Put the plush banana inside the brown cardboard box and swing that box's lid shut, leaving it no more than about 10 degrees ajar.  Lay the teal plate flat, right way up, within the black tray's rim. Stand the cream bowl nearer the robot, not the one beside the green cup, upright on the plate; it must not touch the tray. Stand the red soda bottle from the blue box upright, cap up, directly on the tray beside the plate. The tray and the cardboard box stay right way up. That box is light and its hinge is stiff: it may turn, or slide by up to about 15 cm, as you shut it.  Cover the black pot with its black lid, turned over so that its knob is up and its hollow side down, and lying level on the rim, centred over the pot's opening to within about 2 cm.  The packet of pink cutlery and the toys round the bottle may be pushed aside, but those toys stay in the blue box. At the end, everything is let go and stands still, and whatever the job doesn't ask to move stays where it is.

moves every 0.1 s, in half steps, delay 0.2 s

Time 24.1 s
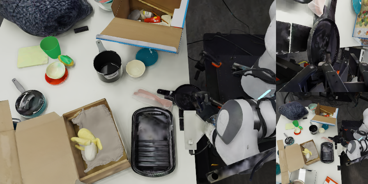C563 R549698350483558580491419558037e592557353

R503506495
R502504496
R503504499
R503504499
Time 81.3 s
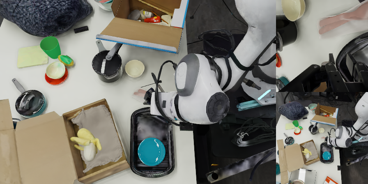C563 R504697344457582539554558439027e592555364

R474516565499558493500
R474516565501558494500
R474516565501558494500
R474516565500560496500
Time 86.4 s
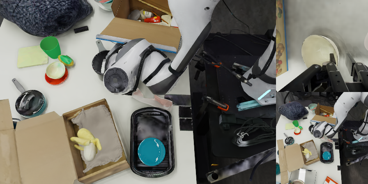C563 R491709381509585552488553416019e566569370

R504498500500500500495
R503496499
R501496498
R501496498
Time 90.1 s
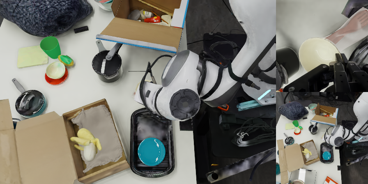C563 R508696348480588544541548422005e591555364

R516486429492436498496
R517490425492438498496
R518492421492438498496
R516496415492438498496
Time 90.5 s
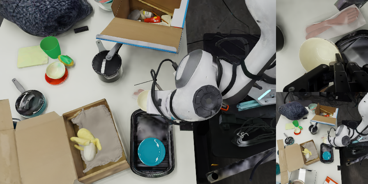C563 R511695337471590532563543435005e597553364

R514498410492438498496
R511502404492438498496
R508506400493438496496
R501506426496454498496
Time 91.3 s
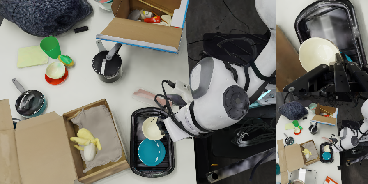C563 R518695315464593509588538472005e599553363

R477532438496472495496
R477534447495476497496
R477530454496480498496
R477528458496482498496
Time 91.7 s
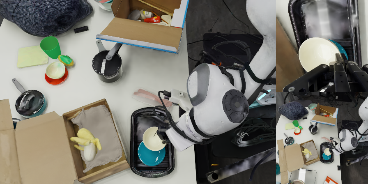C563 R518698309464593504592536484005e594554362

R478520465496488498496
R478520470496490500496
R478522473496492500496
R479524475496492500496
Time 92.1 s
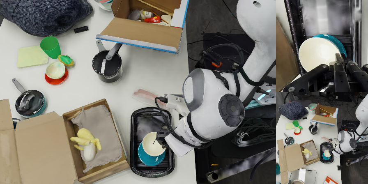C563 R518701306465594502593535489005e590556361

R481522476496496500496
R481518476496496500496
R481514476495498502496
R482510479495498502496
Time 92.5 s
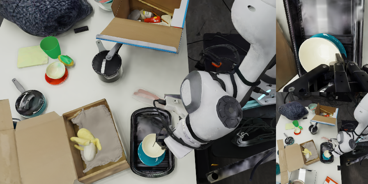C563 R518703306466594502594534492005e587557361

R482508479495498502496
R482506479495498502496
R484506483
R489506487
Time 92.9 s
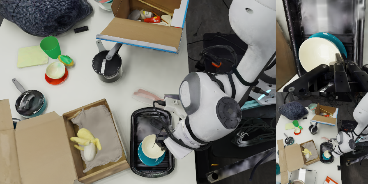C563 R517704305465594501593535492005e586558360

R495506493
R499502497
hold
R502496501
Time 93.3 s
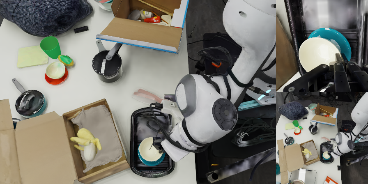C563 R515705303465594499593535492005e584559360

R502496501
R501496503
R501496503
R501496503
R501496503
R501496503
R501496503
R501496503
R501496503
R501496503
R503496504
R503498504
R503500504
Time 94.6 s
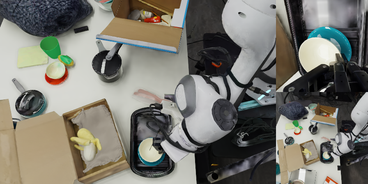C563 R515705303465594499593535492005e583559360

R504502505
R504502505
R503500504
R501500503
hold
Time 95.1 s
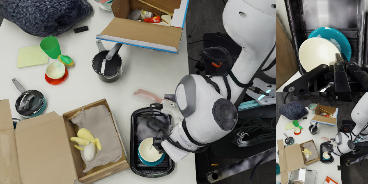C563 R515705303465594499593535492005e584559360

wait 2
R500502500
R502504501
R504508502504500502496
R504514502
R504516502505500503496
R502518501505500503496
R501516498
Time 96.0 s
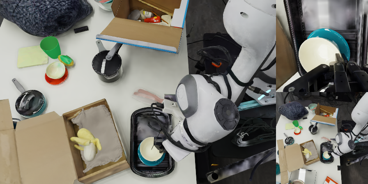C563 R516705304464593499593536492005e584559360

R499514497
R499514497
R497514496
R497512496503500499516
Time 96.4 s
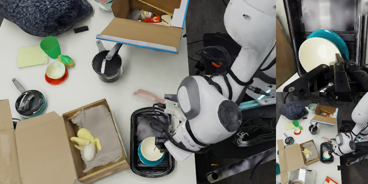C563 R516706304463593500593537493005e584559359

R497512496503500499516
R497510494500500500515
R495506493
R492504494
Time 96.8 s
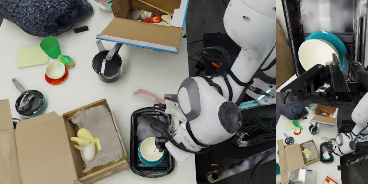C563 R517707304463593502593537493019e584559359

R493500496
R495500497
hold
hold
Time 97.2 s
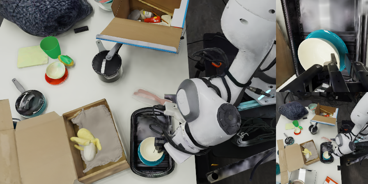C563 R516707304463593501593537493021e582560359

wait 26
R509484500
R513468500
R503438504
R493410510
R454394518
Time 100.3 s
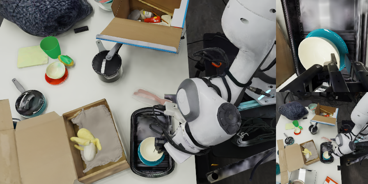C563 R516706303463593501593537492021e584559359

R422392531
R397400540
R382410541
R376420536505496498500
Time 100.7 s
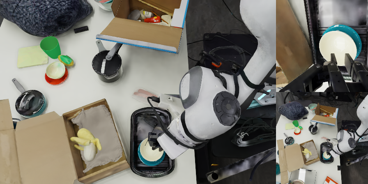C563 R509692304462593500592537491021e592555362

R377426527506496497500
R400444517505496496500
R426460508503496495500
R457486500488536493500
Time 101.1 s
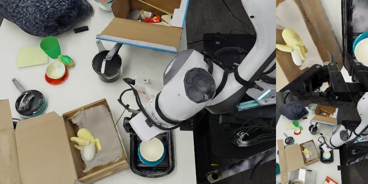C563 R491679311460592500591540491021e595554364

R478504495470574493500
R490512490456604492500
R494516490451620494500
R495514493449626493500
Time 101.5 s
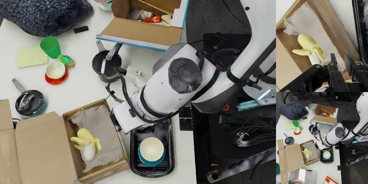C563 R485673312460591501587539469021e594554364

R495512493446630494500
R495512493446632494500
R495512493446632494500
R495512493446632494500
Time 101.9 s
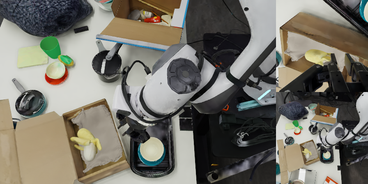C563 R484674312460592500549522416021e594554364

R497512494446632494500
R497512494448632495500
R496512495449632493500
R497512496449632493500
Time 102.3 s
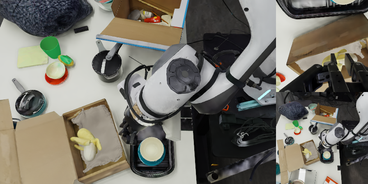C563 R484674312460592500485493401021e594554364

R497512496446632494500
R497512496446632494500
R498514495446632494500
R498512495446632494500
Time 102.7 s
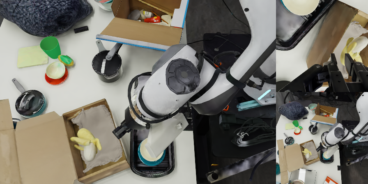C563 R484674312460592500429469437021e594554363

R498512495448632495500
R502510501459596492500
R502506508471560491500
R505498525473536488500
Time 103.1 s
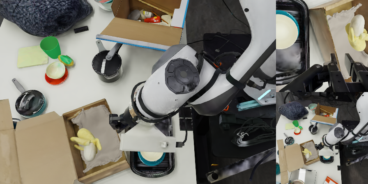C563 R484674312460592500408460503021e594554363

R506490540466528486500
R501484548461526488500
R497482555458524489500
R484488551456522490507
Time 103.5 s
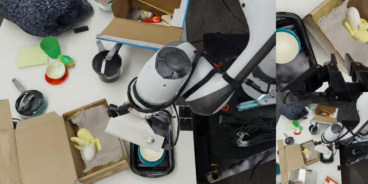C563 R483673315464593493411468531021e595554364

R476494541456520490507
R459500530456518490510
R444504520454518489505
R421508508453516486508
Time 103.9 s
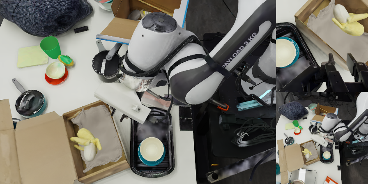C563 R480670323466591477415481550029e597553366

R405514499451516485500
R392520490449514484507
R385524486451514485500
R401524481459508487500
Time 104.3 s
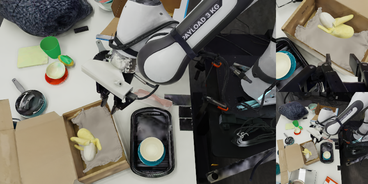C563 R471669328466586462422496563038e592555367

R400522478461508488505
R398520475459508487505
R402516475461508488500
R394516477460510490500
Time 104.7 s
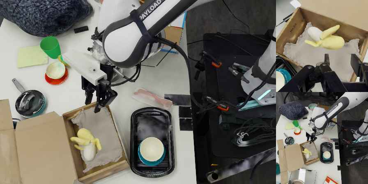C563 R459670330466580451428512568044e580560370

R391518480458512489500
R394518477459512487500
R390518477457514486505
R385518477457514486505
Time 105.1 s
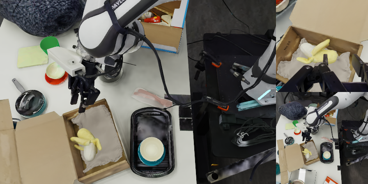C563 R446671330466574442434525570046e570566372

R389518479457514486500
R386520480456516485500
R383520480455518487500
R392520481457516488500
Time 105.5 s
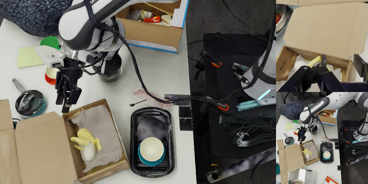C563 R433673330465567434442540571051e560575375

R392522481455516487500
R390524482453518486500
R405522483458516489500
R412526482457516488500
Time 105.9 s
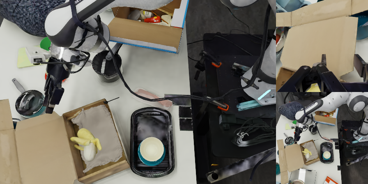C563 R420675330462558428451554569051e551586377

R421528482457514488500
R428526482458514489500
R444520486465510493500
R453520486467510494500
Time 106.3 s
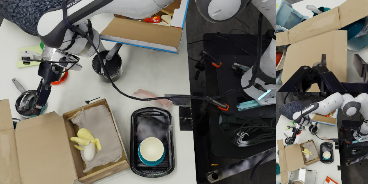C563 R410679330459550424461566564051e545598378

R463516485469508495500
R467516485469508495500
R471516487471508496500
R473516488472506497500
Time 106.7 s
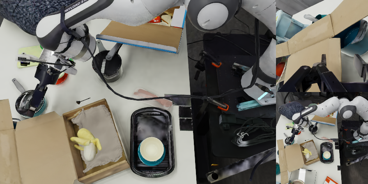C563 R405682329456544421468574559051e542606379

R477512488476504498500
R479512489476504498500
R482514488476506498500
R483514489477504497500
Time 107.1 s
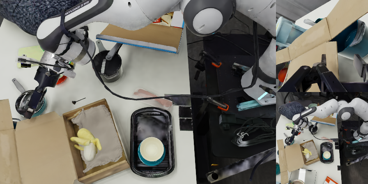C563 R402684328454539420471578555051e540611379

R487510491480504499500
R488506493482502499500
R489502494484500500500
R491500495486500501500
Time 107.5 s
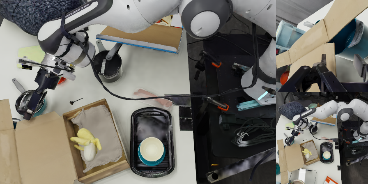C563 R401686328453536419473581552051e540614380

R492500494487500500500
R493504496488500501500
R495504497493500501500
R496502498
